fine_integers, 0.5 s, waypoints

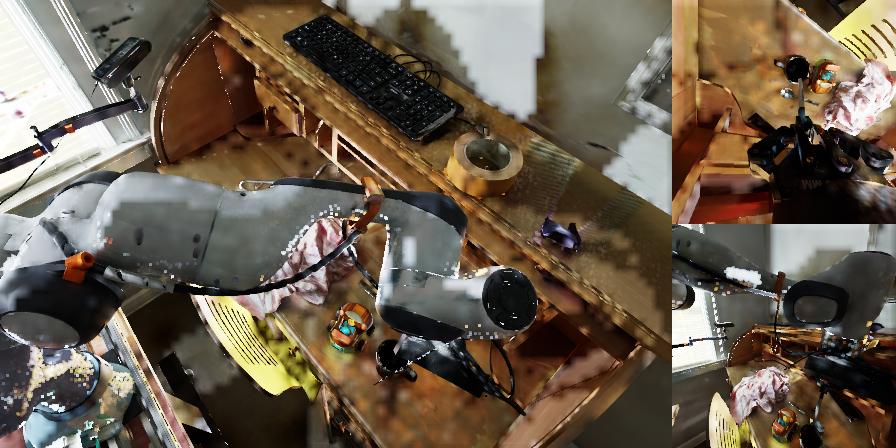R 607 -349 243, 16 27 -95, -45 88 18, 12. Camera 293 -465 978, 35 44 -83, 79 -62 0
60663,-34942,24316,-6417,28318,3456,1213

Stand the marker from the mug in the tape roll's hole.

59993,-30002,41725,-13245,25202,-1799,26
